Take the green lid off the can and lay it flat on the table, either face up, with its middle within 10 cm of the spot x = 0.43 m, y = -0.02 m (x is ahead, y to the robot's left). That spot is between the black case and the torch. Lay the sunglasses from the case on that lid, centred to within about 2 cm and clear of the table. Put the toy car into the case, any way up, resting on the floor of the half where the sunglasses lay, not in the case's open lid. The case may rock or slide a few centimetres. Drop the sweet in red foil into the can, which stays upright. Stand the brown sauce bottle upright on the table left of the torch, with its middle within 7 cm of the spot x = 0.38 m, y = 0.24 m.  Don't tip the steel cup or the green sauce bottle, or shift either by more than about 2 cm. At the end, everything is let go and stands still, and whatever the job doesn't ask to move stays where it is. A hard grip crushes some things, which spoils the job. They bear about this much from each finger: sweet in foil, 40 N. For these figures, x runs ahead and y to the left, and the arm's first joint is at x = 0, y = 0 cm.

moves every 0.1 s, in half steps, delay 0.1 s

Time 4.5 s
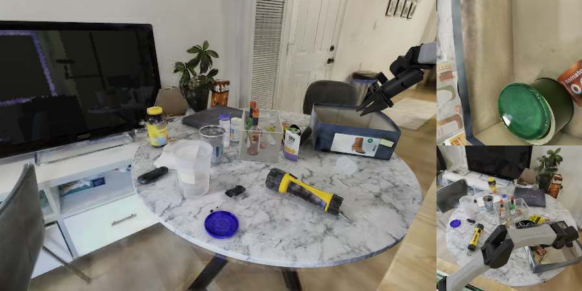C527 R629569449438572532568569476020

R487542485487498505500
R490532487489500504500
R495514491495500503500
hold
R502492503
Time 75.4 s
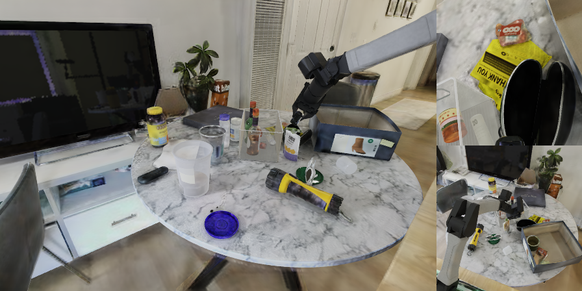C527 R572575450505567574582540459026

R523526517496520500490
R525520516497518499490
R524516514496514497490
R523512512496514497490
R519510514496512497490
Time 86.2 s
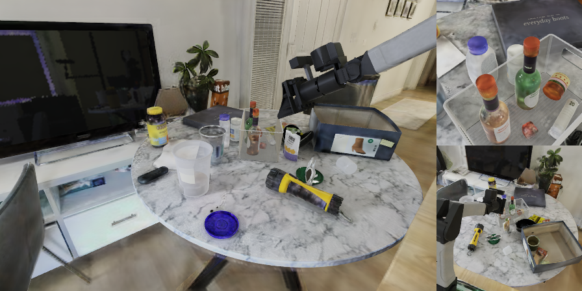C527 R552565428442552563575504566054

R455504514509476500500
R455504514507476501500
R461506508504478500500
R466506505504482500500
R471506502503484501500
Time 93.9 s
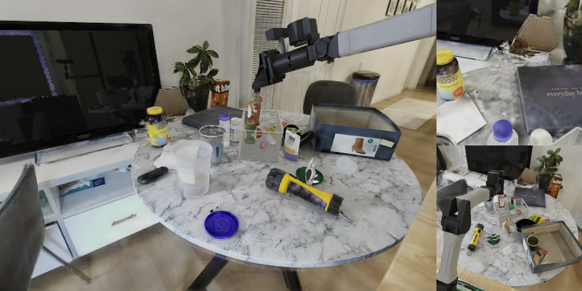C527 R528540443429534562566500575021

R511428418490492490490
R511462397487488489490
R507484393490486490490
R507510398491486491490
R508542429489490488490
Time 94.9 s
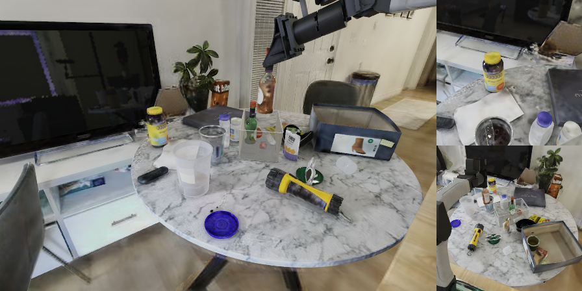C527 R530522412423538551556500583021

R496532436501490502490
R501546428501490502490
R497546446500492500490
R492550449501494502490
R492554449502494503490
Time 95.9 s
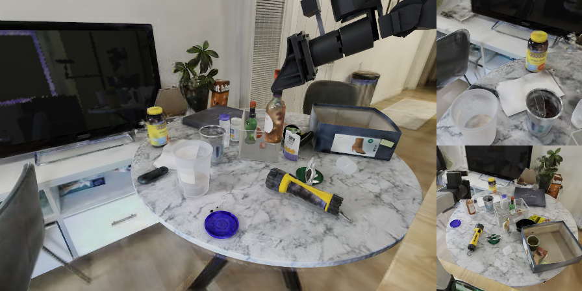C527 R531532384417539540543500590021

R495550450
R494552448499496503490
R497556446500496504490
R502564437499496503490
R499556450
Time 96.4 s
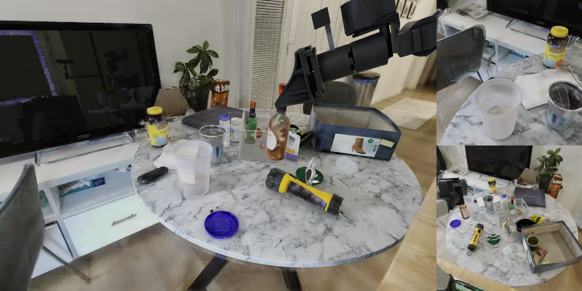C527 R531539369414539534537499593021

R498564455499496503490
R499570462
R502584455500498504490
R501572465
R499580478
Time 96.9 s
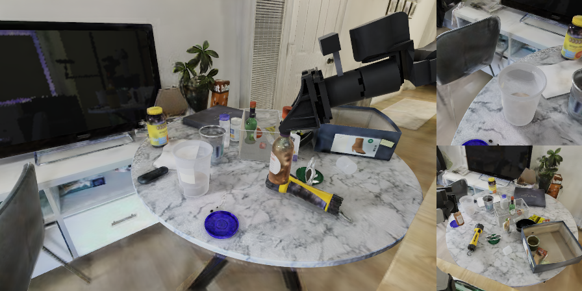C527 R531550358413540529531500595021

R496586493
R496602497
R497608495
R502614495496502493490
R503604498497502495490
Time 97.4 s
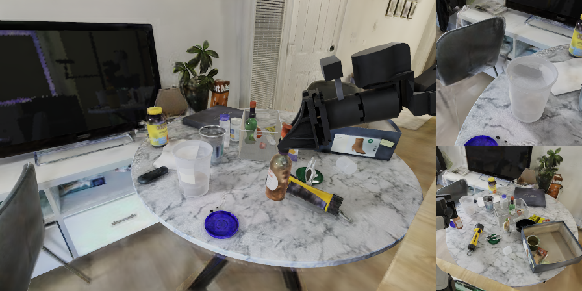C527 R530557356411536530532500595021

R504594500
R504588500
R508582498497502495490
R510576497497502495490
R511574499496502493490
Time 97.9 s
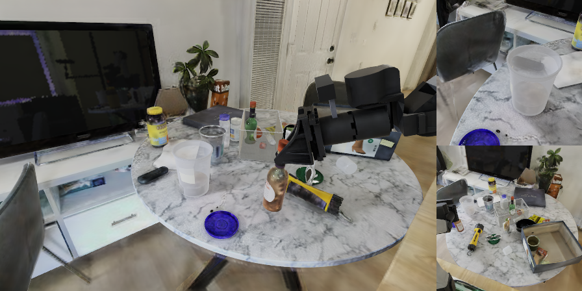C527 R529564356411535530532500595021

R512578498496502493490
R514584497495502491490
R517588497495502491490
R519584496494502490490
R519574496494502490490
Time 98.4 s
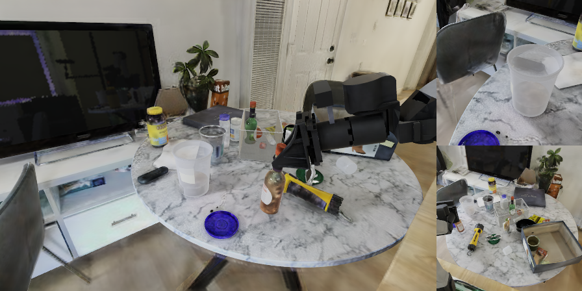C527 R528567356411534530532500595021

R519566496495502491490
R519564496495502491490
R519564496495502491490
R520566495497502490490
R519562496496502489490
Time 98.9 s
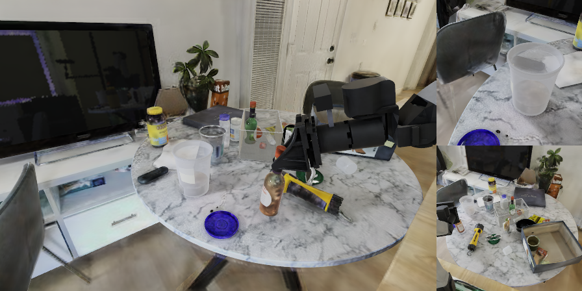C527 R529569356411533530532500595021

R514544497497502490490
R504516500
hold
hold
R497500499500500500536
R499500498500500500536
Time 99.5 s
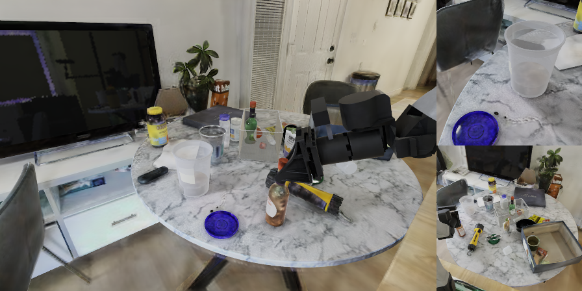C527 R531575356413538530533500594022

R499500498500500500532
R505514497499500494511
R511524496497500490500
R512524498496500489500
R511524496496500489500
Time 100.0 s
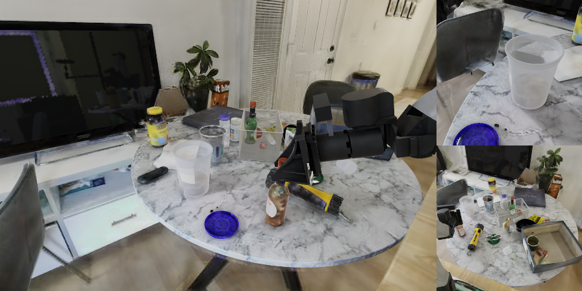C527 R529572356411533531533500594056

R511524496496500489500
R519486494497500490500
R525444491498500492500
R527400492
R521364493
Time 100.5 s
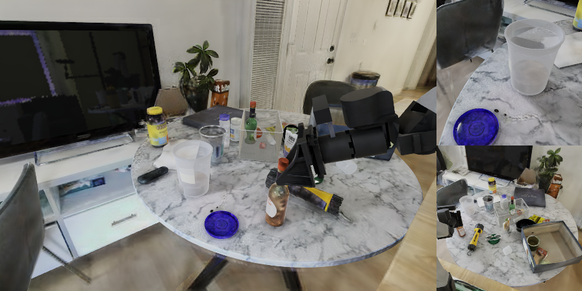C527 R533572355413540530533500594056

R516376521497512504500
R518410545494524497500
R522464572487536489500
R526500591482546485500
R525512573486538487500
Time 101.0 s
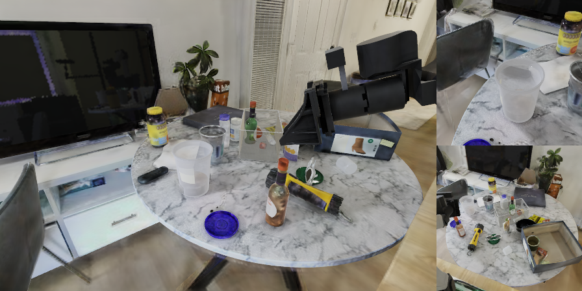C527 R533551360415536538542503591056

R519520574487538489494
R516524578484540488494
R509516566488532491500
R510508579488538495500
R512506583488540495500
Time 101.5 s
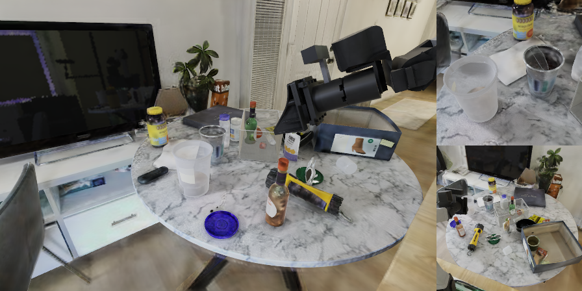C527 R534553374428544553561507579049

R509508566490532494500
R512510576489538492495
R514514579486542492495
R511512565490532494500
R517516575487536493500
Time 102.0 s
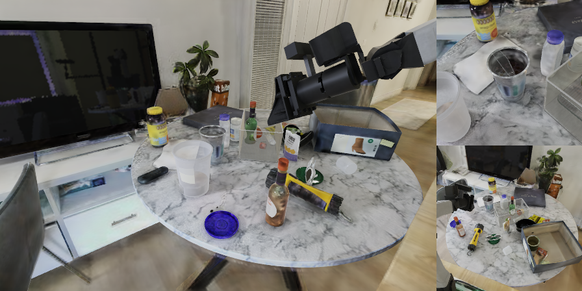C527 R533553388442549565578510561044

R522520580486540492500
R512516567489534492500
R518520573489536492500
R523528574486538492500
R519528567487534493500
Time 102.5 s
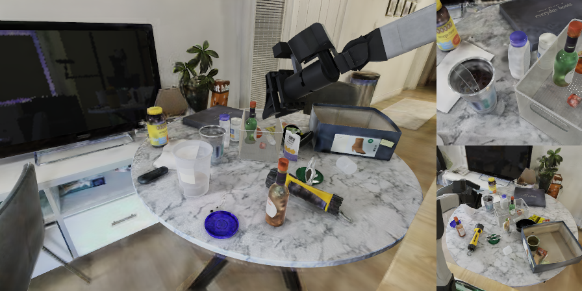C527 R533555399456554572588511546044

R525536573487536493500
R528544574486538492500
R521540571489534492500
R523548574489534492500
R529552573486534492500
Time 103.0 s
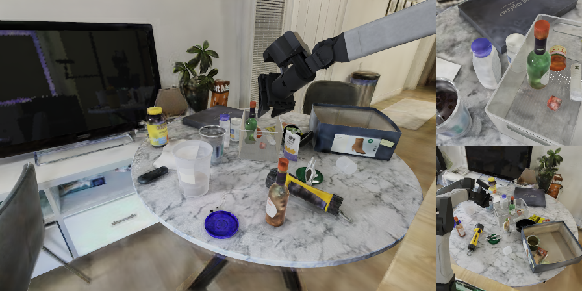C527 R534560415475560576597511524044

R527550572487534493500
R526542554490526494500
R528540542492524493500
R524534535492520493500
R516530537493518495500
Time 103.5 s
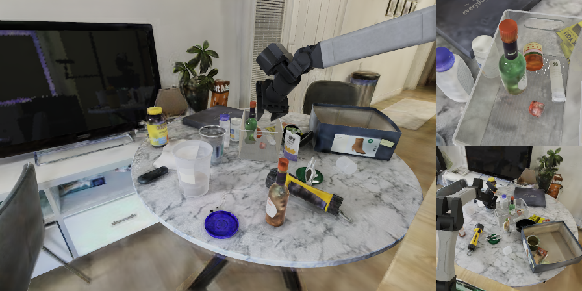C527 R535567425488564576599510508044

R520530535493516495500
R525530532493516495500
R525528528494514494500
R521526525494512494500
R520524523495510496500
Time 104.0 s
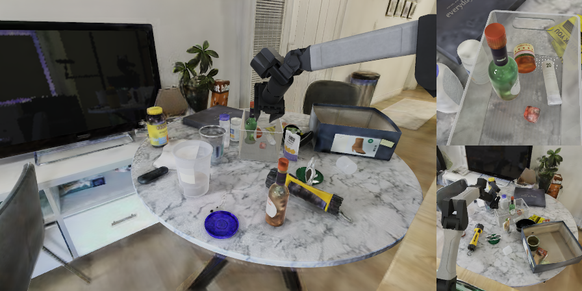C527 R536570430494566575600509500044

R518524524495510496500
R520524523495510496500
R518520520495508496500
R518518513495506496500
R517516509497506495500
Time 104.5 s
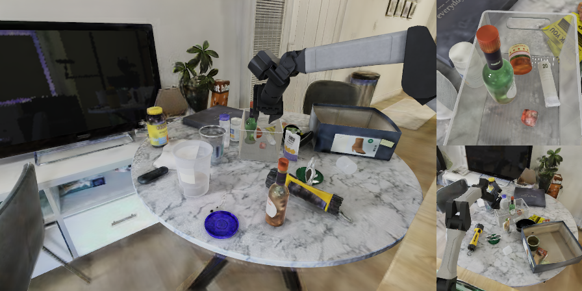C527 R536571432497567574600508497044

R515514510
R513514511
R514514508
R511508508
R506502506
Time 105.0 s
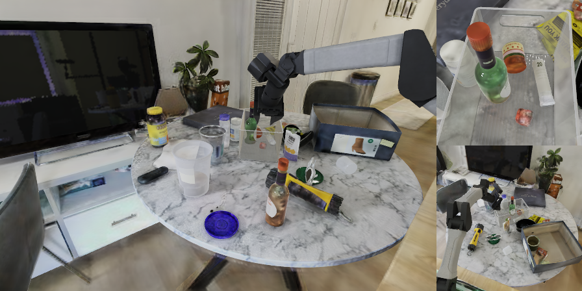C527 R538573433499568574600506495044

hold
R496498500
R496498497
R496500497
R496500497
R496500497
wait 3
R497512527507500505500
R494526554514502508500
R490528556514502508500
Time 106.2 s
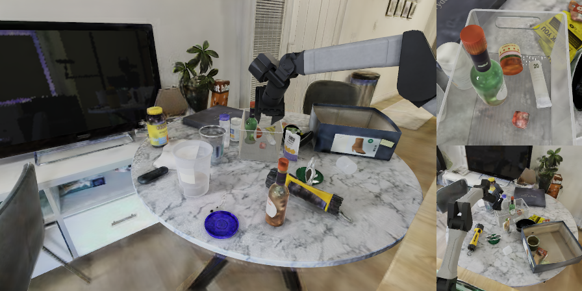C527 R538573434500567574600507494044

R493542573517504506500
R494542584520504507500
R488518578522502511500
R491520569519502510500
R491526562516500507500
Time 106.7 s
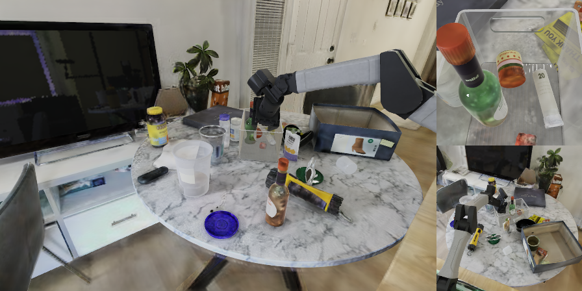C527 R539585444501563578599509491044

R487518551515500506500
R502536533504498500500
R516544521496498497500
R514532517
R515532519494498501500
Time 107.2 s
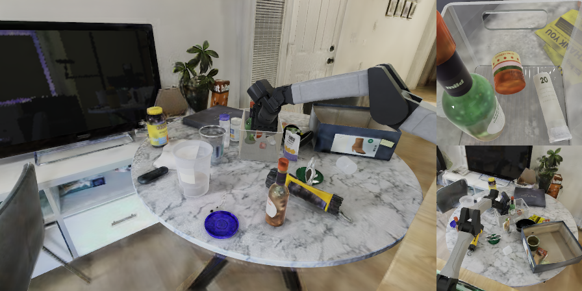C527 R540593450502562579599509490044

R513532515492496502500
R508532509490494503500
R505534504489494501500
R500534504494494501500
R502536503494494501500
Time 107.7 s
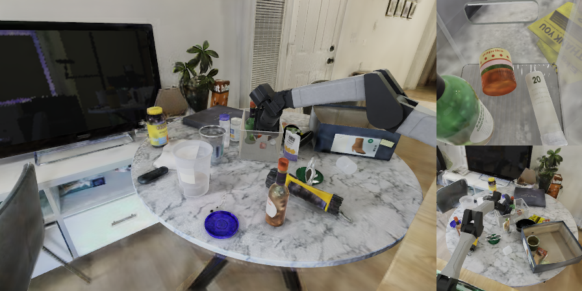C527 R542598452503563577599509489044

R502532499493494499500
R498532501494494501500
R499536503496494500500
R500534504496494500500
R499526507497494502500
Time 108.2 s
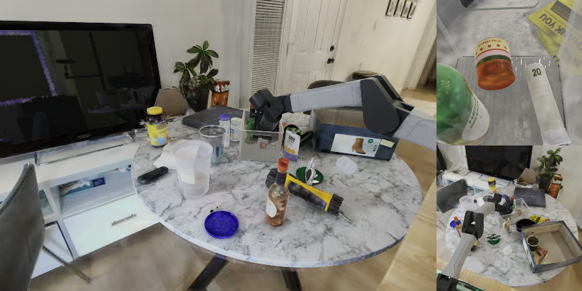C527 R542602452503565576599508489044

R498518508497494504500
R498512508
R498506508
R498506508
R498506508
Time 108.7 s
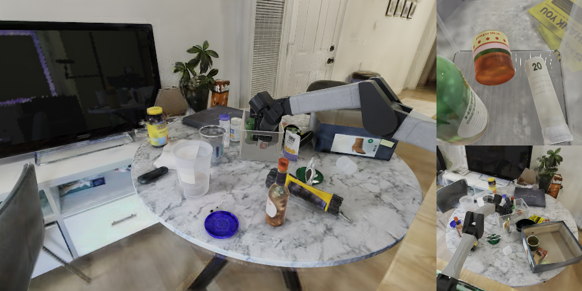C527 R542604452503565576599508489044

R499504507
R498504505
R500506500
R501508497
R500506496
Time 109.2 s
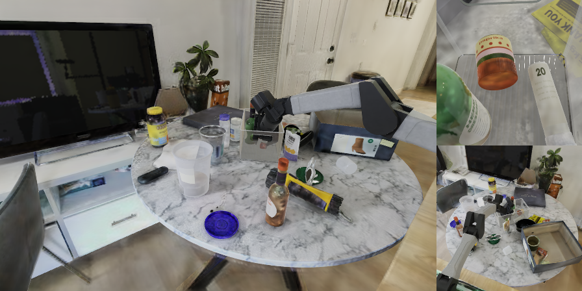C527 R542604453500565576599510491044

R500502496
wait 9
R501504497499502498495
R502506499499502498495
R502506499499502498490
R503500501502502499490
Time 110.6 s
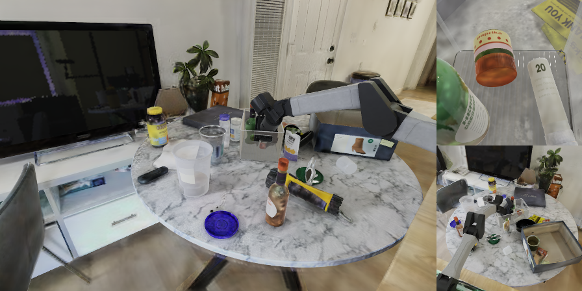C527 R542606453500566575599509491036

R499494503502502499495
R499494503502502499490
R502492503503502501490
R504492503502502499490
R498474505504502503490
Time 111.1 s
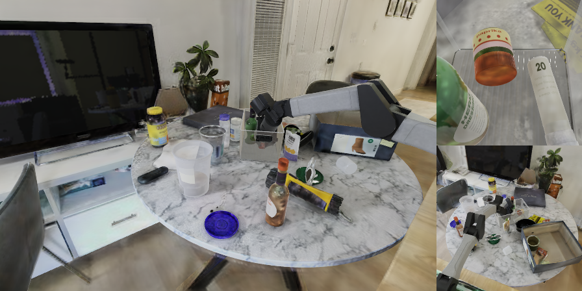C527 R542606453500566575599509491021

R493454508505502504495
R491434512508502507490
R488414516512500509495
R479376512518500513495
R470334508525502516495
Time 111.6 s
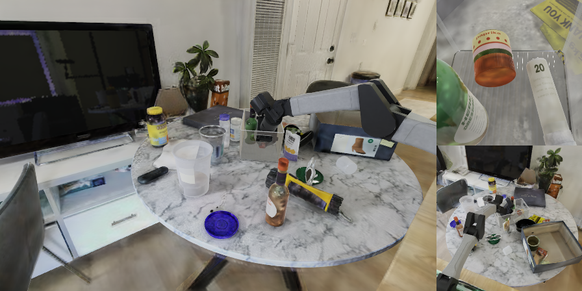C527 R543606452502567574599507491020

R465330515527502519505
R459342521528500521500
R458334512530500520500
R463326503530500520500
R469352501526500518500
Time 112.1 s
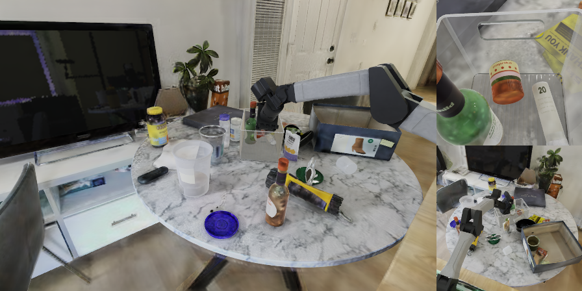C527 R541591452500561579599511491020

R471330502528500521500
R474354507527500519500
R484342504527502519500
R493328504526502522500
R494350501522500520500
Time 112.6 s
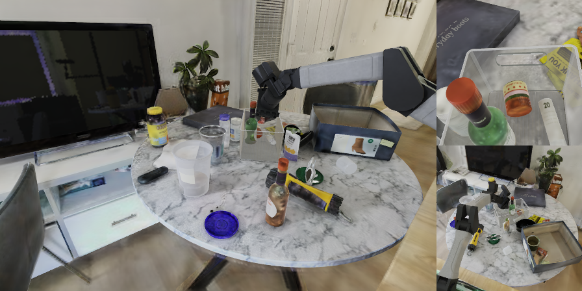C527 R539576451498556583599515492020

R497334499523500521500
R529338502518502520500
R563344502510502517500
R583380504501502513500
R595414513492502511500
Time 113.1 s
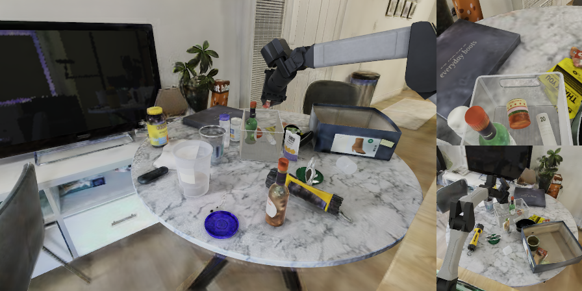C527 R545557450496552585597521492020

R595454513485500506500
R591484502478496501500
R584494490474494499500
R575484483477492499500
R576468485480492502500
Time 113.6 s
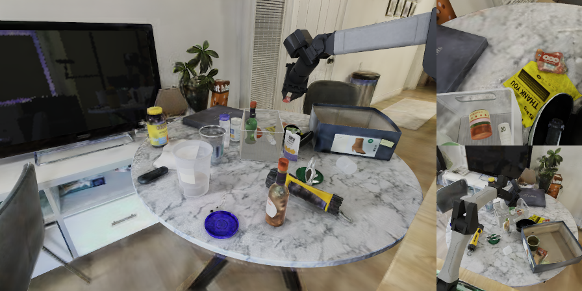C527 R564560454501564577597518484020

R580460487481492504500
R579456490482492505500
R583458493484494504500
R582462491484494504500
R575460490486492503500
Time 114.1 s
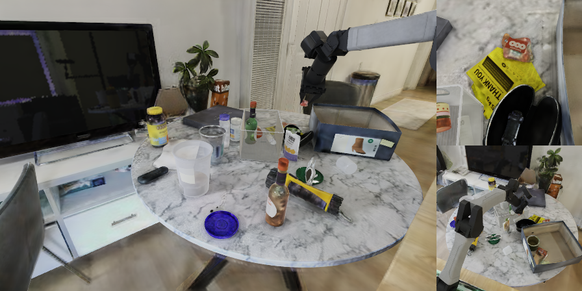C527 R582563455504574567597513480020

R572466489486492503500
R571470492486492503500
R573476496487492505500
R548470496491492505500
R551468501492492507500
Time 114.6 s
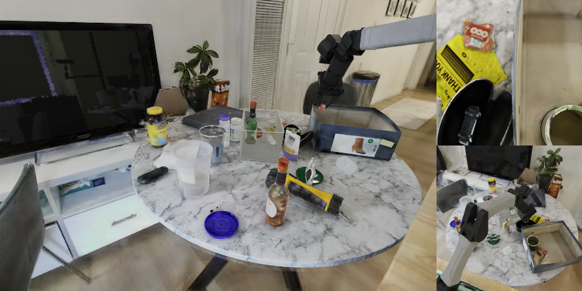C527 R598566454507582557597508477020

R555470504492492507500
R560474505491492505500
R567500506489494504500
R571526504486496503500
R557540500485494502500
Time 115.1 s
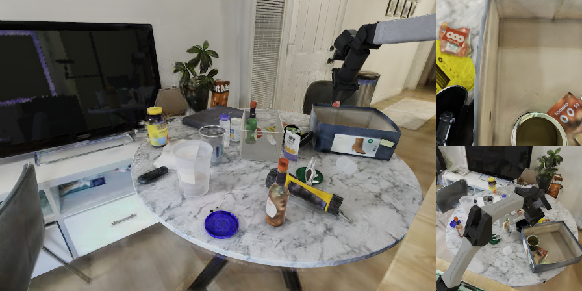C527 R611564456506585553597508476020

R537560497486492503500
R521568497489492504500
R506574499494492506500
R495574507500492504500
R494564517506492506500
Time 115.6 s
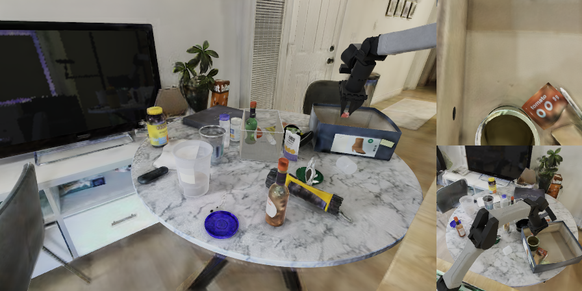C527 R620578452508591542597503475020

R492536527510494506500
R490524531513496507500
R492518530513496507500
R493522524511496508500
R493524520508496507500
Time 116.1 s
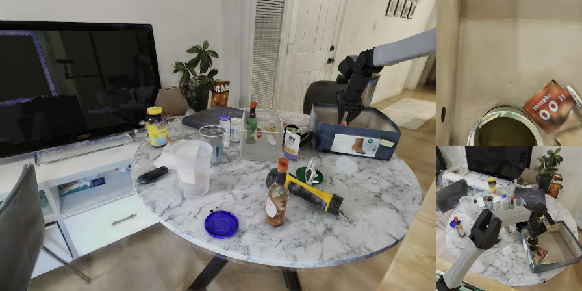C527 R620584453507590542597504476020

R493524520508496507500
R493522520508496507500
R495522519508496507500
R495522519507496505500
R495516519507496505500
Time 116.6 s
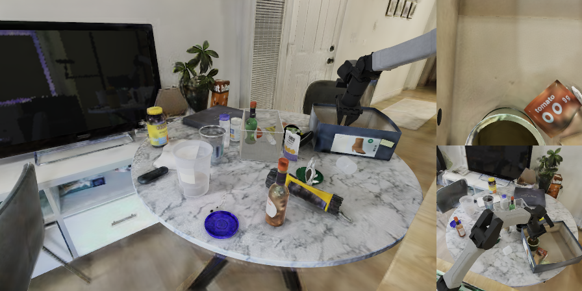C527 R619588453507590543597504476020

R495512516507496505500
R495506516507496505500
R495504516507496505500
R495500516507496505500
R495500516507496505500
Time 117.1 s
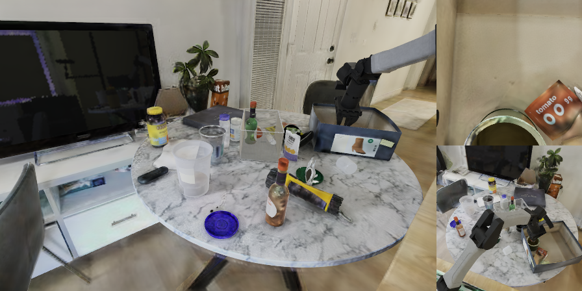C527 R619589454506590543597504476020

R496502514506496506500
R498502508
R500500504
hold
hold
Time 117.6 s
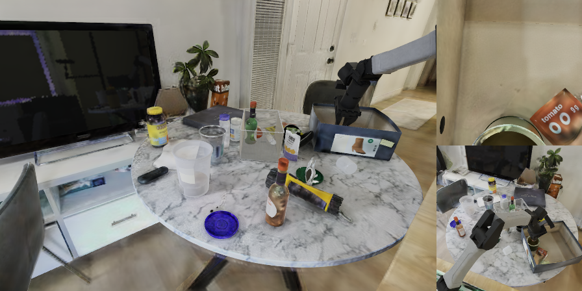C527 R619589456503589546597508478020

hold
hold
R499500498499502498516
R499500498499502498516
R499500498499502498511
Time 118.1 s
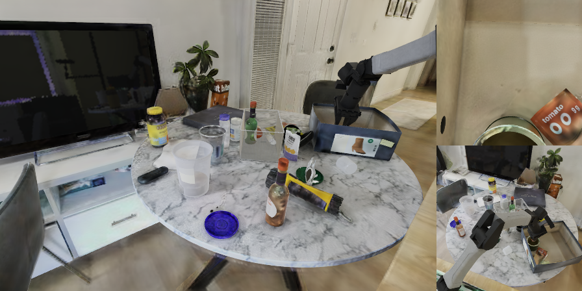C527 R619589456503589546597508478031

hold
hold
hold
hold
R502464495
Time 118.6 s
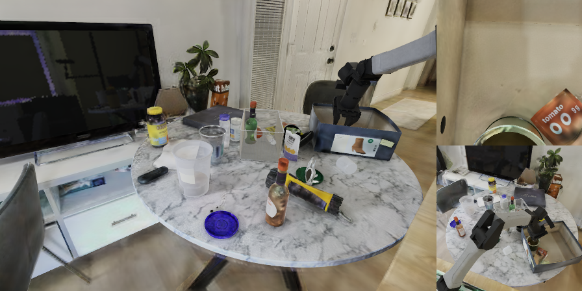C527 R619589456503589546597508478036

R500430488
R501394477
R499364469
R497338445
R493352456509500500500
R489342444512500500500
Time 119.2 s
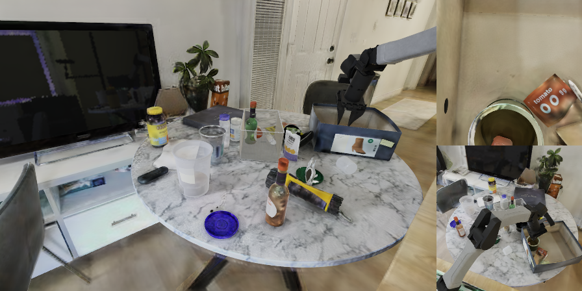C527 R619576450503590543597507478036

R491390452507500501500
R498436455
R503466469
R503478473
R503476477
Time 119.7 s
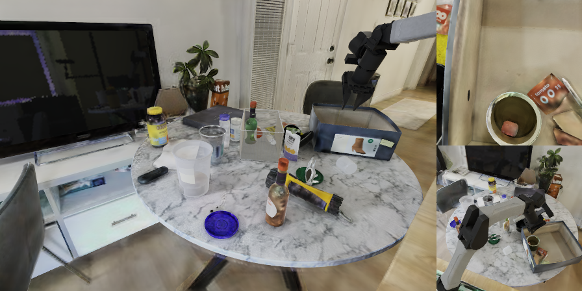C527 R618565447502589546597509479036

R503474480
R502472483
R501470490
R499474498506500499500
R499486503
